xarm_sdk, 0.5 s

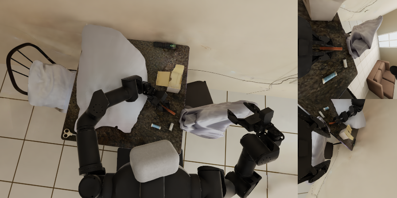R 375 -438 241, 74 33 -59, 39 -92 -3, 92. L 398 -104 18, -38 -59 -71, -84 54 0, 15. Camera 131 11 1278, 26 0 -97, 1 -100 0
right.set_servo_cartesian([375.1, -438.3, 241.1, -177.0, -53.6, 20.4])
right.set_gripper_position(850)
left.set_servo_cartesian([398.5, -103.6, 17.7, 179.7, -44.6, -122.2])
left.set_gripper_position(136)

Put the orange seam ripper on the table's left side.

left.set_servo_cartesian([405.5, -94.4, 76.8, 180.1, -45.0, -122.6])
left.set_gripper_position(0)
